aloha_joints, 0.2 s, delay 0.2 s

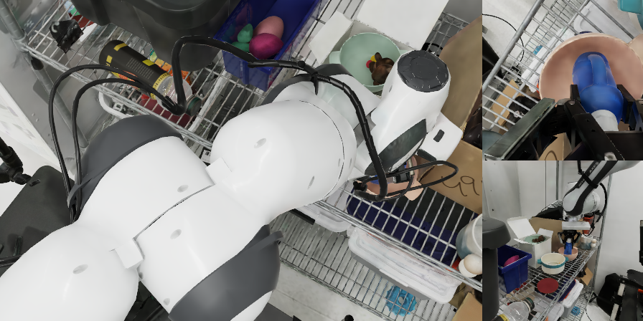R joints -20 49 3 -90 -8 144 34, 678 -226 80, 7 -7 -100, 73 68 0, 39. Camera 183 -235 1110, 31 21 -93, 56 -83 0
[-0.355, 0.855, 0.045, -1.577, -0.145, 2.510, 0.599, 0.45]

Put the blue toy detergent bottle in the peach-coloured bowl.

[-0.362, 0.851, 0.051, -1.580, -0.141, 2.502, 0.586, 0.80]
